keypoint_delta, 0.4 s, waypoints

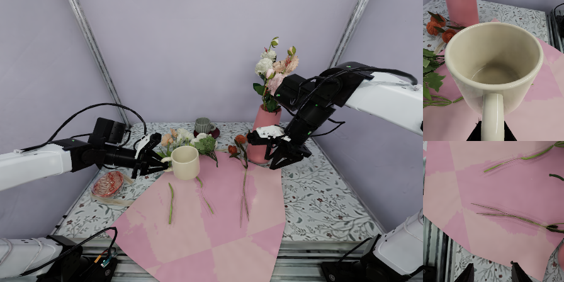R 168 333 304, -40 91 -6, -9 3 100, 37. L -165 395 348, 85 49 17, 23 -6 -97, 15. Camera 579, -1 64 77, 100 1 0

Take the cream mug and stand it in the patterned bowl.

R507500502498502502504501511 L453503473470516575465515540
